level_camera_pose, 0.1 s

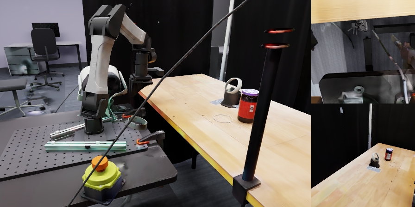R -117 329 964, -7 100 -3, 30 -1 -95, 32. Camera 398, 0 37 93, 100 0 0
R471582491493600497530499405032

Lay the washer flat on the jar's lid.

R471591493493600497530499405032
